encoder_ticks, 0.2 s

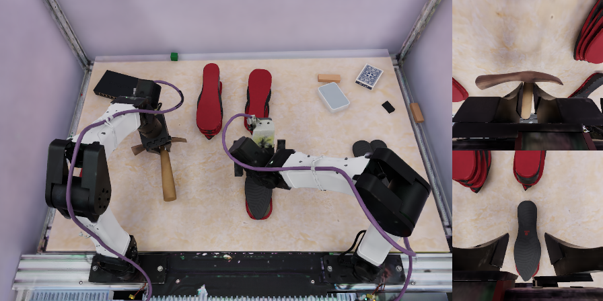R joints 55 98 57 -17 36 43, 286 -42 67, 71 2 -70, 2 -100 -1, 86. L joints -10 99 69 -44 -1 -26, 335 236 74, 27 -4 -96, 25 -96 11, 22. Camera -165 15 956, 49 3 -87, 1 -100 -3
2668,3159,2698,1854,2458,2537,86,1935,3173,2833,1550,2042,1757,22

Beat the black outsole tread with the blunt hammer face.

2672,3161,2697,1852,2470,2543,87,1943,3177,2803,1529,2047,1763,0
